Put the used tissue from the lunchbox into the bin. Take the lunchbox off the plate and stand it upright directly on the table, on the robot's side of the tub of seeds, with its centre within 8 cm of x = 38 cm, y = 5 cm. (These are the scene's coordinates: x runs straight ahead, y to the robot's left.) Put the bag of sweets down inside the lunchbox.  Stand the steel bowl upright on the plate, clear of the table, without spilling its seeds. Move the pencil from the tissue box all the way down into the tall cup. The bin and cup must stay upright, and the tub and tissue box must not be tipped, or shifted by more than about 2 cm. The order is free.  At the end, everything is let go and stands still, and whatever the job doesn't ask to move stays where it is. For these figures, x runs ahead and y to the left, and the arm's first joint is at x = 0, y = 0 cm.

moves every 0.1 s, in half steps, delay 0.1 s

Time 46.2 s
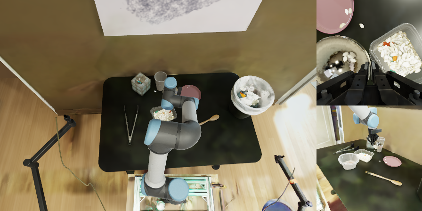C564 R533839426504599515474515405005

R641532550
R638532549
R633540546
R626550544
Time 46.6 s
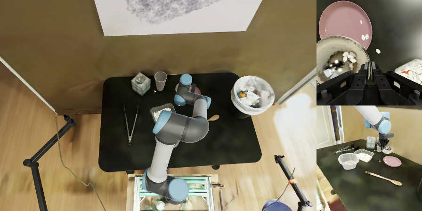C564 R558844435504599515474515405005

R590572530
R557588520
R521580506
R510560502
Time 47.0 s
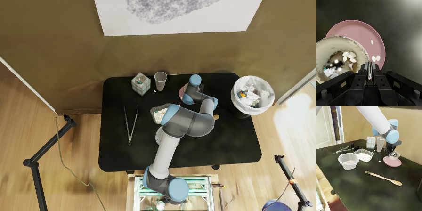C564 R573857440504599514474515405005

R503540500
R502536499
R500524497
R500516497
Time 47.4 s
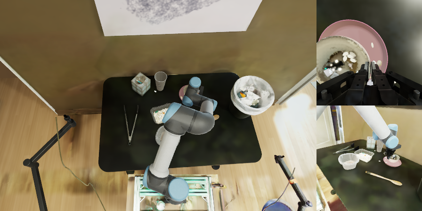C564 R573862441504599515474515405005

R500510497
R500510497
R500508497
R500508497
R500506497
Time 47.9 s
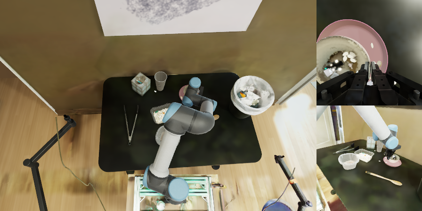C564 R573863441504599514474515405005

R500504497
hold
hold
hold
R500500500500500500523
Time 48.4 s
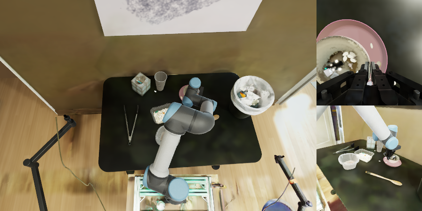C564 R573863440504599514474515405005

R500498500500500500523
R499500498500500500523
R500500500500500500513
hold
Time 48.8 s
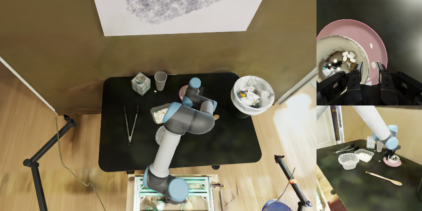C564 R573864440504599514474515404027

hold
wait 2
R499478498
R498458494
R489424494500500500488
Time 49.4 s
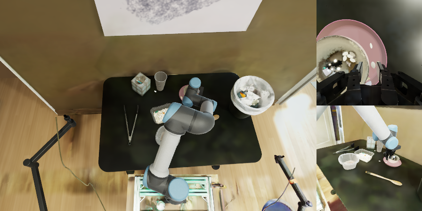C564 R573862440503599514474514404028

R479406494499500498488
R444400509497500497488
R412408524498500494500
R388414536498498494500
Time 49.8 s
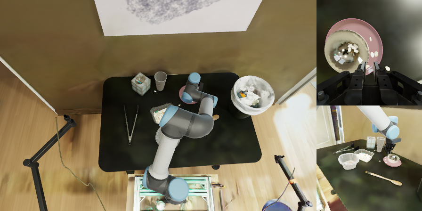C564 R567847440504599513474513404016

R385416539498498494500
R384418540496498495500
R381422540496500495500
R378428540495498494500
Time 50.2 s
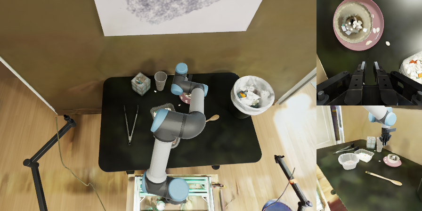C564 R547833447507599510475511404016

R374440541496498493500
R371454543495498494500
R368466543495498494500
R365480543495498494500
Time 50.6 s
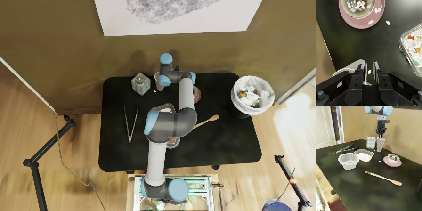C564 R525823454511599507477509403016

R362490543495498494500
R362504543495498494500
R364512544495498494500
R367524542495498494500
